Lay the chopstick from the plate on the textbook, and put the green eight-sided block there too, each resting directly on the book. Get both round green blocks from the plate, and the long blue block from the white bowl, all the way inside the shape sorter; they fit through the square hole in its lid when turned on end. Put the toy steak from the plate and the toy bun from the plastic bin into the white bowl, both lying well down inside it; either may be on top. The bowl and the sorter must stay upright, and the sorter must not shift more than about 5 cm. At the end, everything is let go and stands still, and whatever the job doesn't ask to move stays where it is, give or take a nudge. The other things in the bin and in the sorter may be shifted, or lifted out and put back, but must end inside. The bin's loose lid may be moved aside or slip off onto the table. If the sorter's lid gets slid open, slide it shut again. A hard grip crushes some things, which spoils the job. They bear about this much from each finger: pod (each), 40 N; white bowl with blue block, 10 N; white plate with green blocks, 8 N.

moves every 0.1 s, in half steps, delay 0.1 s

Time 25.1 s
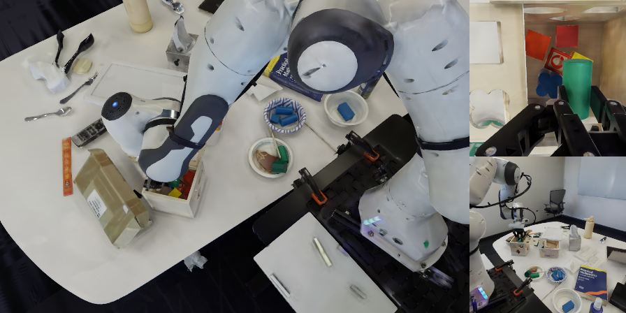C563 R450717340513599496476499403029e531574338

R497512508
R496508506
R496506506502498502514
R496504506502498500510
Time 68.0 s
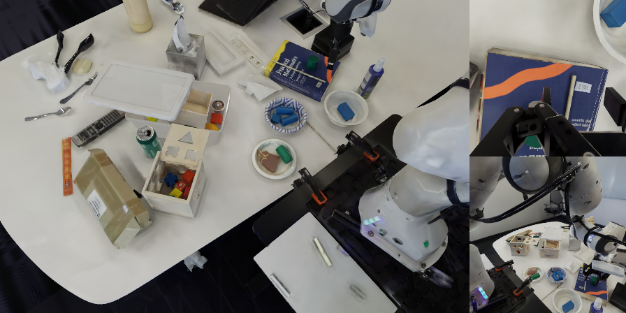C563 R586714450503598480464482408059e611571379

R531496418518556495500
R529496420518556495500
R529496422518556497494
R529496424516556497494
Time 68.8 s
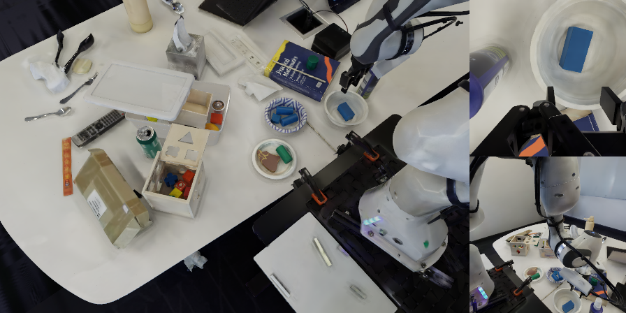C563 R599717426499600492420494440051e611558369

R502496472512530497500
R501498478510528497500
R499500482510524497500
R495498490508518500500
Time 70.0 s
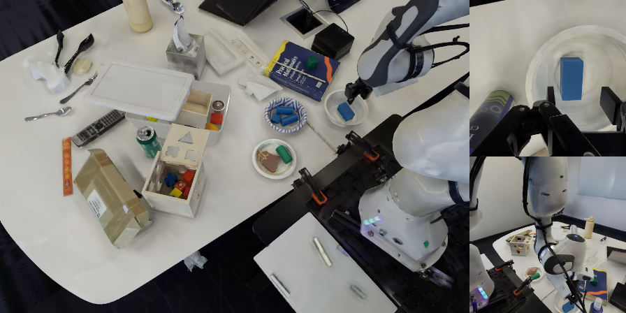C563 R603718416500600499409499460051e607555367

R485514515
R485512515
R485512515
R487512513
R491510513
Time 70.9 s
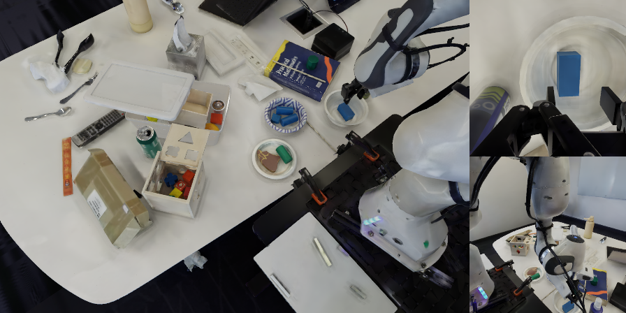C563 R601720418499600500409499460051e606557369

hold
hold
hold
hold
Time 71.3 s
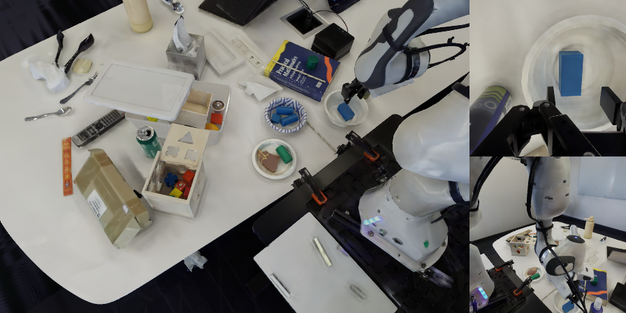C563 R601721418500600500409500459051e606558370

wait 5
R498526498
R498556500
R498584500
R496606504
R497596508
R497580510
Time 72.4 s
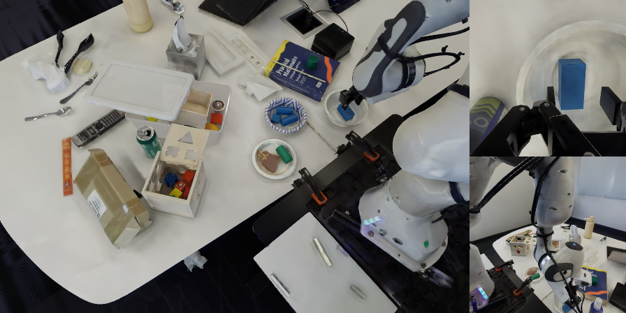C563 R601729417499600500408499460051e606563375

R499550512
R501528514
R501512512
R501504512
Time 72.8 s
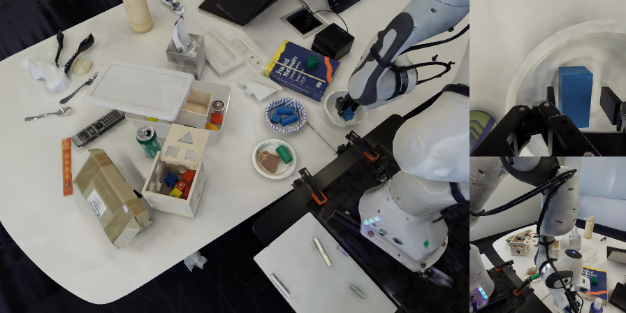C563 R601737417499600499409498459051e605571380

R500504508500498498460
R500504506500498498460
R500504504500498498460
R500504502500498498462
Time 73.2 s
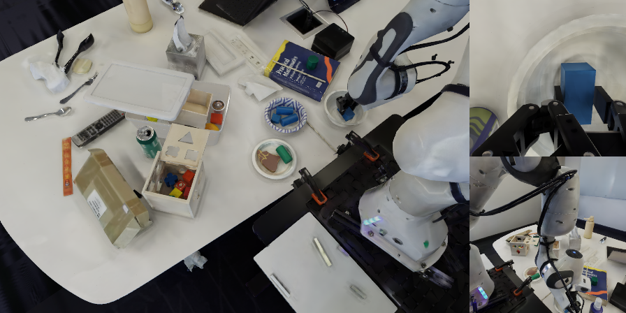C563 R601737418499600500409499459034e605571380

R500504500500500500470
R500504500500500500470
R500504500500500500470
hold
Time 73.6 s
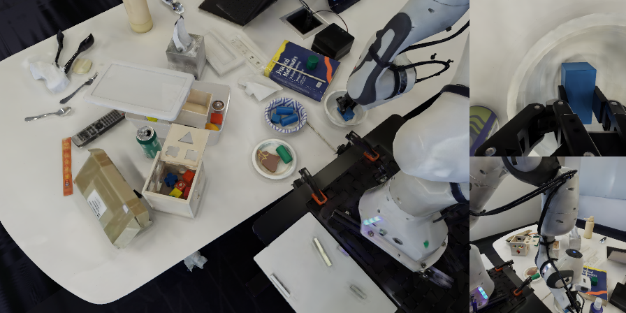C563 R601737418500600500409500458030e604570380

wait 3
R500464500
R500424500
R500384500
R500350494
R501368482
R504400472
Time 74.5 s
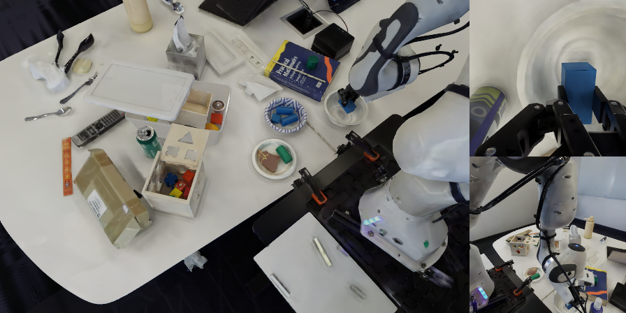C563 R600728422500600502409500459030e605565376

R504436466
R502464464494496500490
R500474468494496500490
R501476480
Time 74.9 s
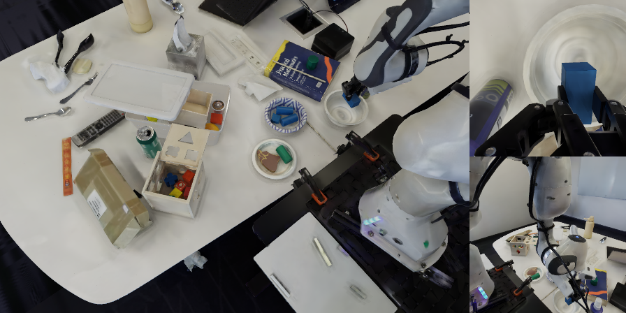C563 R601720420500600501409500460030e606557369

R503478492
R502484498
R500492502
hold
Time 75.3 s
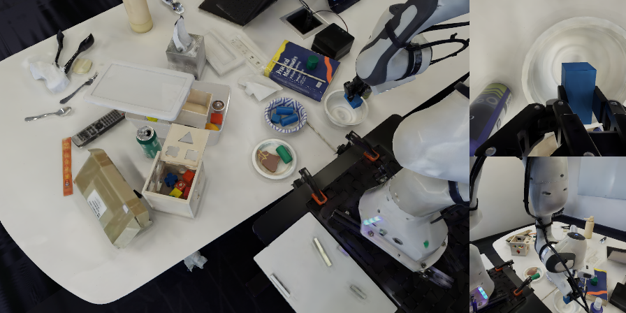C563 R601717418500600500409500458030e607555366

R498504502
R500506502
R500506502
R500506504
R500506504
R500506504
R500506504
R500506504
R500506504
R500504504
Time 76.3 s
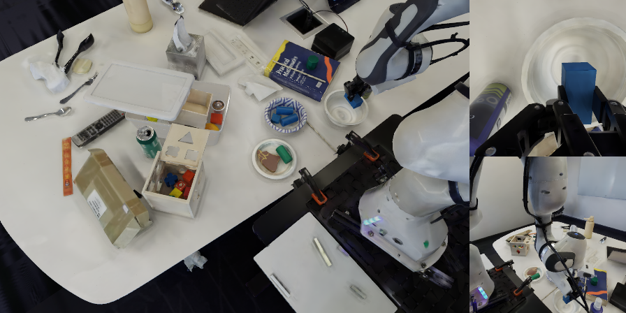C563 R601717417500600499409500458030e607554366

R500502506
R500502506
R500500504
hold
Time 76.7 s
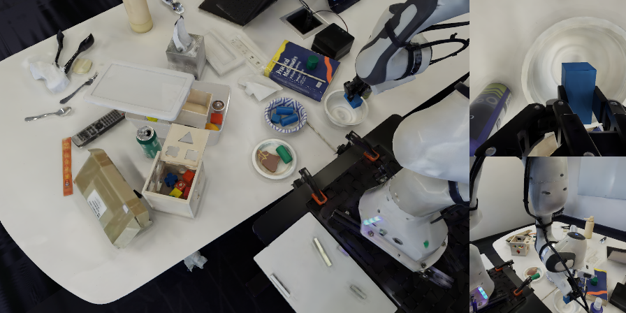C563 R601717418500600499409500458030e607554366

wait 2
R475492486500496500490
R450484471500492500490
R429478458500488500490
R417472447502486500490
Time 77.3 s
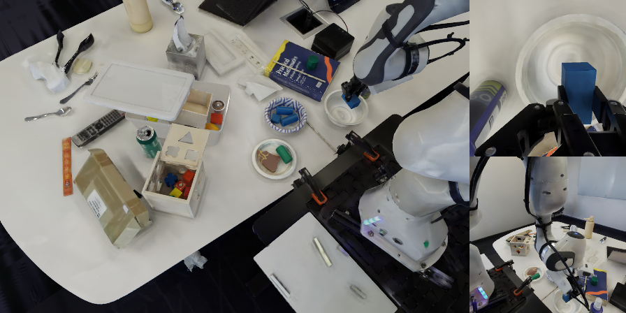C563 R597718417500600499410499456030e605554366

R414466443502488500490
R418462441504490500490
R422462439504490500490
R422462439504490500490
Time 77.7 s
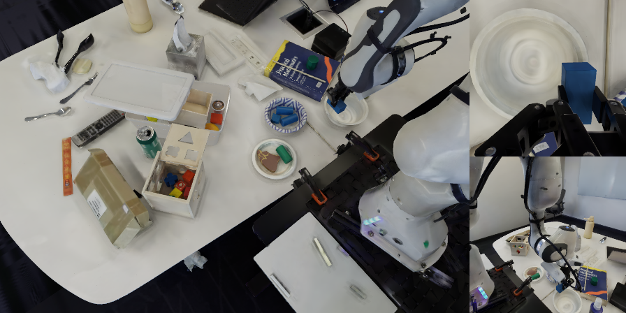C563 R584716411500600498415499448029e598552364

R424464439504490500490
R424464441504490500490
R424464441504488500490
R424466441504488500490
